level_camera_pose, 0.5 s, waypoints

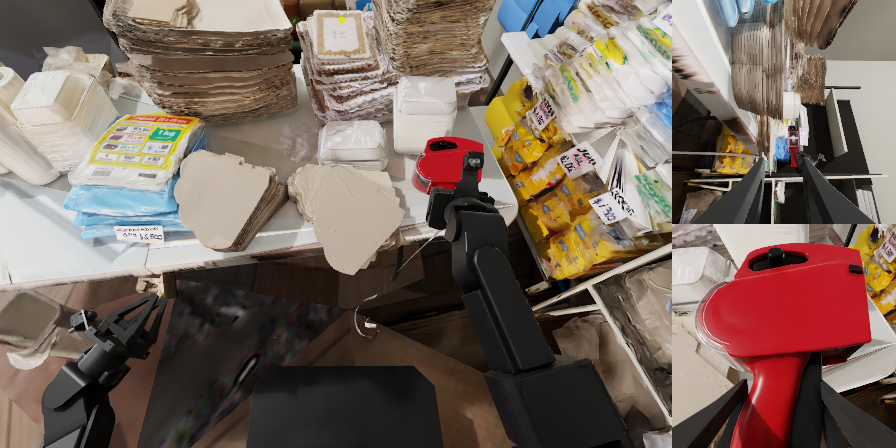R 226 499 345, 9 62 78, 99 0 -11, 53. L -335 554 149, 50 0 87, -1 -100 0, 29. Base. Camera 648, 0 87 50, 100 0 0
R556625336509562578599500489053 L416638287550500587499400500029 B500500500

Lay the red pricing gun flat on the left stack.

R524621333479559578596498527034 L416638287550500587499400500030
